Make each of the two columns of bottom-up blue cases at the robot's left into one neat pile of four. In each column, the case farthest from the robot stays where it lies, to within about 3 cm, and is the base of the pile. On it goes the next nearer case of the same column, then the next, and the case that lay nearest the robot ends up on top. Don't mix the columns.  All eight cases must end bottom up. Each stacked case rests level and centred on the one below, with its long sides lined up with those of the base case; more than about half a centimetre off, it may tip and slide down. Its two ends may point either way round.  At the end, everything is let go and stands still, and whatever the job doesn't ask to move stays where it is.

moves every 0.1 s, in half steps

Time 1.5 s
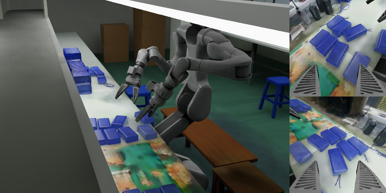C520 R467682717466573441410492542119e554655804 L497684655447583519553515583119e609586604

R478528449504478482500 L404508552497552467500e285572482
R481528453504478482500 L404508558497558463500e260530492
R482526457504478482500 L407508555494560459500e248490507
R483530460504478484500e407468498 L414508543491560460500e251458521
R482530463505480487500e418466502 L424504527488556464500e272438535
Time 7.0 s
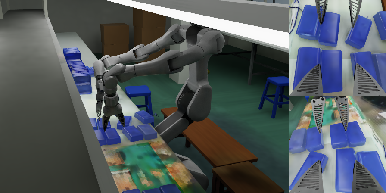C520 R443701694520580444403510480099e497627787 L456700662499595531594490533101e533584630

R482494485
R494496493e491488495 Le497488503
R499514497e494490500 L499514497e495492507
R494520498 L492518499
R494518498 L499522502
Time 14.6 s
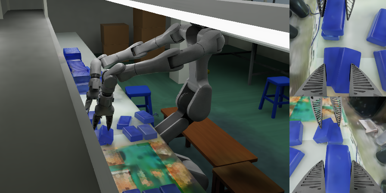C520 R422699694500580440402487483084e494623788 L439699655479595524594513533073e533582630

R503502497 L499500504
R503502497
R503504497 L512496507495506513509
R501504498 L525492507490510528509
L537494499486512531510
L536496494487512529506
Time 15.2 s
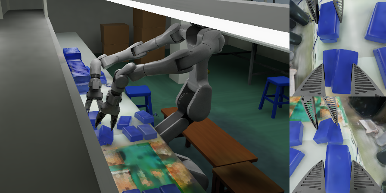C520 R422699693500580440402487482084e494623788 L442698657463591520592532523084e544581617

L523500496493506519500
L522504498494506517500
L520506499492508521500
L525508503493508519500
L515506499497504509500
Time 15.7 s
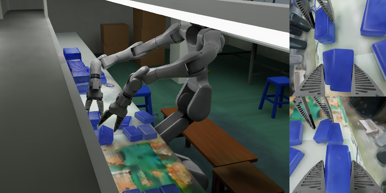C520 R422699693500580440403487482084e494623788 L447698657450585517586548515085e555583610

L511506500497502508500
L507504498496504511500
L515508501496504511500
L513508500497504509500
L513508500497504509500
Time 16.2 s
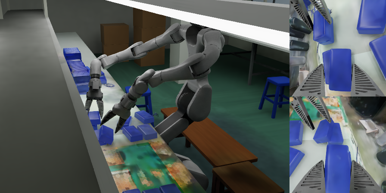C520 R422699693500580440403487482083e494623788 L448699657443580516582556510085e559584608

L510506502497504509500
L509504503498502506500
L506504502e508510496
hold
L503504499
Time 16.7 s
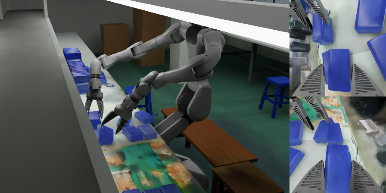C520 R422699693500580440403487482083e494623788 L450699658440579516580559508085e561586607

hold
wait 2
L492512497
L485524494
L481528499
L480528501
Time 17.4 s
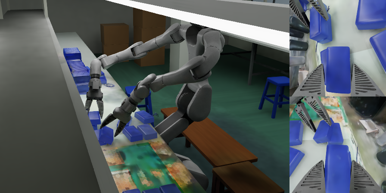C520 R422699693500580440403487482083e494623788 L447704656440579515580559509085e559588608

L489518502
L494508504
L496500505500502500488
L497498503500502500488
L497498503500500500494
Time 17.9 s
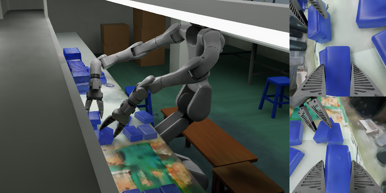C520 R422699693500580440403487482083e494623788 L446706657441579516581559508079e558589609

L497498501499500502495
L497500501500500500495
L500484496503494486505
L499466491506488472500
L484460490507484470500
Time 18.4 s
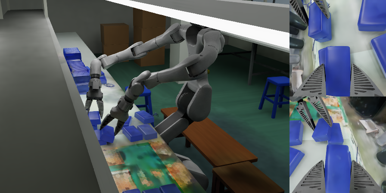C520 R422699693500580440403487482083e494623788 L447703656451586515587548514079e553586611

L477470494507484469500
L476480495506484466500
L474478497505484468500
L472480500507484469500e429488570
L472480500507484469500
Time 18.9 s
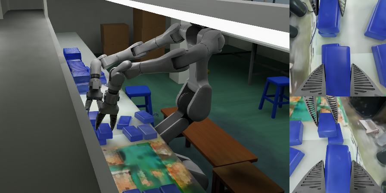C520 R422699693500580440403487482083e494623788 L443698653476596515593519530078e539580623

L483490506505490481500
L490494511
L499498508
L500498504
L500498504
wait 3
R492504497 L486506503
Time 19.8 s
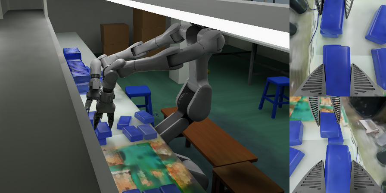C520 R422700693500580440403487482083e494623788 L440697654481597516593513533078e533580630

R485506494501502503490 L475510504
R484506492 L475512504
R485504494 L480510503
R487504495 L482508502
R491502495 L487508501
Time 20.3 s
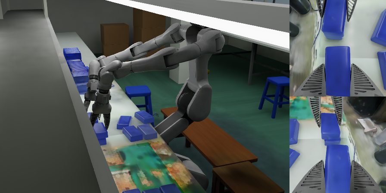C520 R419701692499580440403486483083e494622784 L435699655481597516593513533078e529581637

R493502495 L489506500
R494502498 L491506501
R494502498e496494500 L492506499
R496500499e496494505 L494506498
R492494497 L496506499
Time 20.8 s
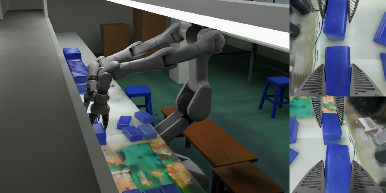C520 R418702692499581441403486482083e493621782 L433699655481597516593513533078e527582641

R496500499 L501508498
R499502497 L501508498
R500500496 L501506496e497496508
R501500496 L500502496
R501498496 L496496494
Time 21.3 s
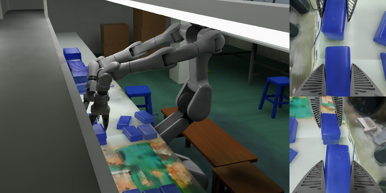C520 R417702692499581441403486482083e493621781 L433700655481597517593513533078e526582642

R501498496 L497500497
hold
hold
hold
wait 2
R499502504502502501490 L500506500
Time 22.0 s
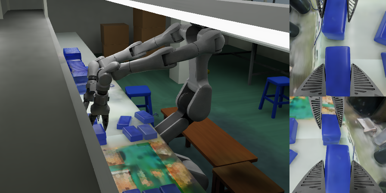C520 R417702692499580440403485483083e493621782 L433701655481597516593513533078e526582642

R498504506502504501490 L500512500
R500508504 L502510501
R501510503 L502504501
R500506500500500500514 L500502500500502500519
R500502500500500500514 L501502498500500500519
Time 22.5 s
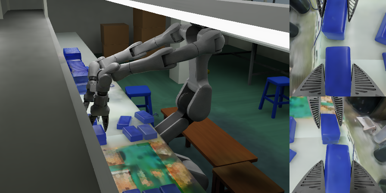C520 R417703692497581441402485484085e493621783 L433702655481597516594513533084e526583643

R501502498500500500511 L503502499500500500513
hold
hold
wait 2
R506472500 L502474501
R510446502 L506448500
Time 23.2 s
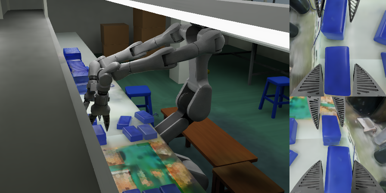C520 R418700692498581441402485484095e493621785 L434699655481597516594513533096e527582640

R534456512504506500500 L530454507501498503500
R558480517509510499500 L553474513
R561498520510510497500 L554486509502498501500
R561504520508510496500 L553490511504496501500
R566502518508510496500 L558494515503496503500
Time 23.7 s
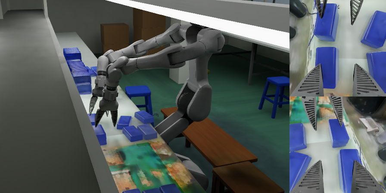C520 R432696694494584446401487490095e496622798 L446695659479596517593514534096e536577625

R574506519510510497500 L565496515
R574506519510512497500 L567498516504496501500
R576508519510512495500 L566498518506496502500
R576510519513512494500 L568500517503496503500
R550506514508510496500 L545500510
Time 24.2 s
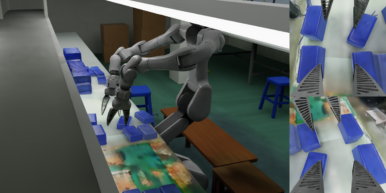C520 R448697697492588453401490498095e500624804 L460695663476595518592516537096e547577615

R553504511508510496495 L547502511502496501500
R561506514510510497495 L552502515504496501500
R564508511510510495500 L556504514504496501500e545522472
R552508509508508496500 L543502511e538520478
R543512505505506498500 L538514508502498501506
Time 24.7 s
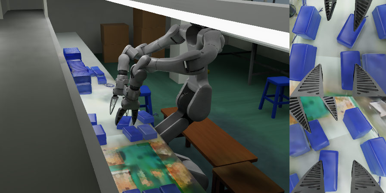C520 R461698700490591460401492507090e502628802 L472696666474595519590516540097e556580609

R535516504503504497500 L526514505502498501506
R519514507504504500500 L521512506
R510508508 L517510506
R502504507504504501500 L512508507502498501500
R506506507 L509504505
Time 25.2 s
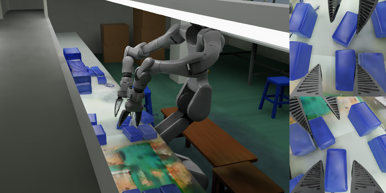C520 R467701700490592462401493509090e501626802 L477699667474594520590517541101e559583608

R500502506 L509504505
R506504507 L509502505
R509506505503502499500 L507502505
R510506508e490486503 L508502503
R500502506 L505502504
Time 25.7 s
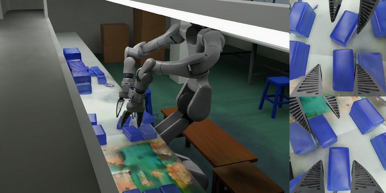C520 R469703701490593464401493510090e500625803 L478700667473594520590517541101e560584607

R493496502 L503500503
hold
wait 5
L500512500
L500522500
L499522502
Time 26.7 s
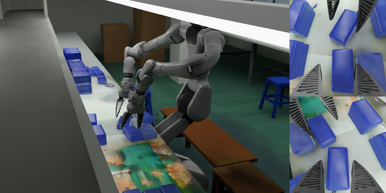C520 R468702701489593464401493510090e500625803 L479703667473594520589516542101e560585607

L499512502
L500504500
hold
hold
L500502500501500503461
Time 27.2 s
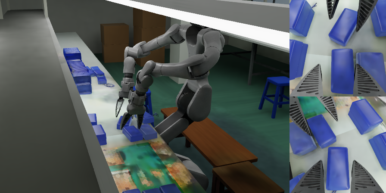C520 R468702701489593464401493510090e500625803 L479703668474594520589516542101e560585607

L500502500501500503461
L500502500500500500480
L498500499500500500505
hold
hold
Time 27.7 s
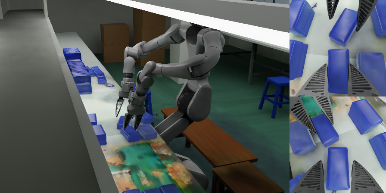C520 R468702701489593464401493510090e500625803 L479704667473594520589517542062e560585607

hold
hold
L499486502500500500507
L499472502500500500507
L499480497501500496524
L498496495503500491521
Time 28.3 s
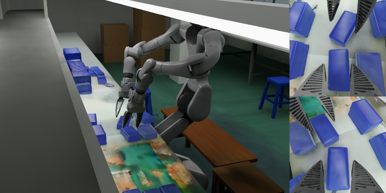C520 R468702701489593464401493510090e500625803 L479701667475595521590514542081e560584607

L495504496505500491511
L494500500
hold
hold
hold
R500512500 L500512500
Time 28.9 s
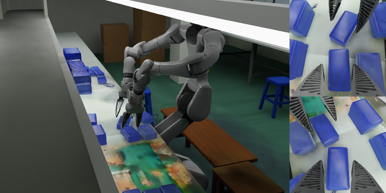C520 R469703701490593464401493510090e500625803 L478701667477595523590511542087e559584608

R498524499 L500524500
R495530502 L502532501
R495530502e495488507 L501534503
R497532503e491484507 L501534503
R485522501 L502532501500498500500
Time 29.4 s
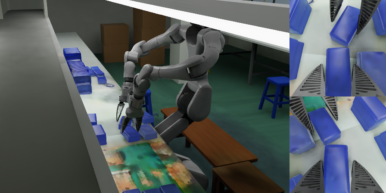C520 R469710701490593464401493510090e500624805 L479708667477595523590511542087e558587609

R487512500 L500522500
R491506501 L500512500
R493502502500502500484e491486501 L498504499499500502487
R495502502500502500484e491488501 L498502499499500502487
R489496500499500502491 L500502500500500500493
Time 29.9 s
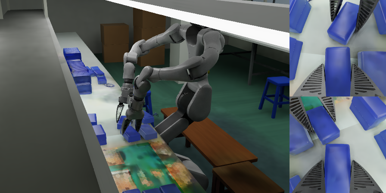C520 R468711701490593464401493511084e499622805 L478710667477595523590512543081e557588609

R496500500502500501491 L500502500500500500494
R499502502502500501491 L500502500500500500494
R490476505 L494476493500500500504
R485452507 L486452486
R461434507500492500490 L466432477498502499500
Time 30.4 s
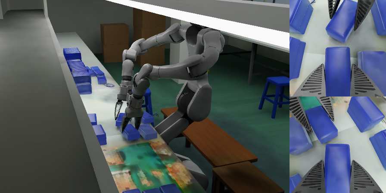C520 R466707701490593464401493510084e498620805 L478707666478595523590511542081e558586608

R449430505500484500490 L450424475500504500500
R425420500499482504490e459416502 L436422472499506504500e485466507
R422416497499482504490e463418497 L436424472499508504500e484470509
R438438494498490506490 L461454485
R469470493 L482480498
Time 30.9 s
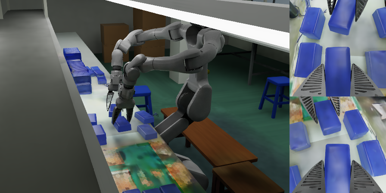C520 R454691702495593463400494497083e490604805 L466691660479595523592512538081e554578610

R494496498 L495494502
L497496501
L497496501
L498496499
L498496499
hold
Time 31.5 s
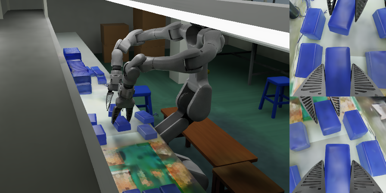C520 R454691702495593463400493496083e490604805 L466690661478595523592512538081e554578610

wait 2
R472502494500496500490 L474500497
R444502486500494500490 L447500493
R441496480 L447500493500502500500
R442494479499494502490 L448502496
R436498478500492500490 L443504494500504500500
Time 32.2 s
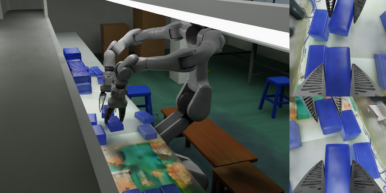C520 R442692699497593463401494492083e487602798 L455690659479595524592511537080e547578615

R437496479500494500490 L446504495
R438496477499494502490 L446504495500504500500
R437498479500492500490 L443504494
R442498479500494500490 L444502494500504500500
R464496482e497508461 L467504498
